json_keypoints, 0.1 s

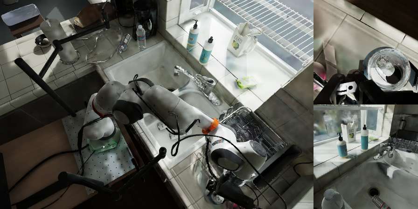R 318 -618 110, -43 -27 -86, -55 83 1, 64. Camera 86 -480 1013, 23 41 -88, 87 -50 0
{"arm": {"points": [368.6, -585.8, 213.6, 340.7, -653.2, 109.5, 294.3, -583.4, 110.5]}}

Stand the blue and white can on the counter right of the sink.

{"arm": {"points": [373.7, -594.0, 194.5, 346.6, -662.5, 90.9, 299.9, -592.9, 91.1]}}
